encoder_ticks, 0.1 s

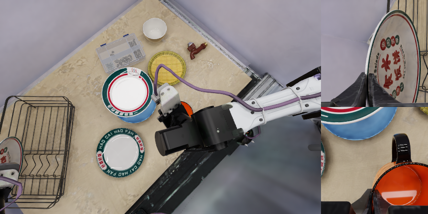R joints 63 79 73 -65 35 63, 191 -87 190, 63 -3 -77, -9 -100 -3, 4. L joints 19 76 60 -5 28 66, 422 392 267, 93 -19 -32, -37 -51 -78, 4. Camera 139 -1 767, 18 -16 -97, -69 -72 -1
2769,2950,2880,1308,2451,2763,4,2259,2918,2728,1994,2367,2796,4

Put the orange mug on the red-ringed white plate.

2729,2974,3008,1230,2417,2685,0,2270,2945,2710,2030,2388,2787,0
